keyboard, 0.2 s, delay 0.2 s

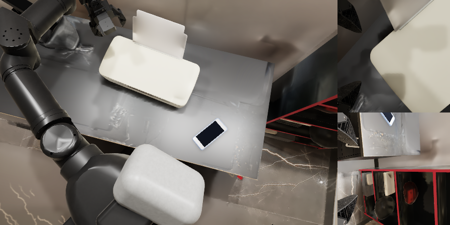R 415 894 -228, 30 59 75, 93 -2 -36, 92. L -252 952 578, 9 100 -1, -89 8 -44, 92. Camera 1102, 0 98 21, 100 0 0

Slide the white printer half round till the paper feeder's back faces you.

L> a2 f22 k2 q3 j2 x1
